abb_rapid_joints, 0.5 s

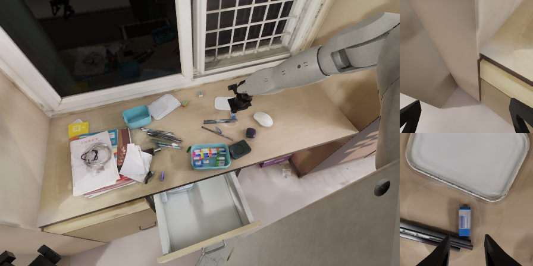R joints -30 -79 78 77 -125 -19 -23, 391 -678 56, 20 -17 -96, -61 -79 1, 35. L joints -5 8 -1 -97 1 40 0, 607 271 153, 80 5 -60, -3 -99 -12, 89. Torso joints -203. Base. Head -57 57. Camera 183 -18 866, 29 -45 -84, -84 -55 0
T_ROB_R: MoveAbsJ [-29.7,-79.3,78.1,77.1,-125.0,-19.4,-23.5], vmax, fine, tool0;
T_ROB_R: g_MoveTo 35.1;
T_ROB_L: MoveAbsJ [-4.6,7.8,-0.9,-97.1,0.5,39.7,0.1], vmax, fine, tool0;
T_ROB_L: g_MoveTo 89.0;
Set_torso [-202.7];
Set_base [0.0,0.0,0.0];
Set_head [-56.7,57.5];

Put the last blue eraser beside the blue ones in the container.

T_ROB_R: MoveAbsJ [-29.5,-78.6,78.0,75.9,-124.8,-19.5,-23.4], vmax, fine, tool0;
T_ROB_R: g_MoveTo 34.9;
Set_base [-0.1,0.1,0.0];
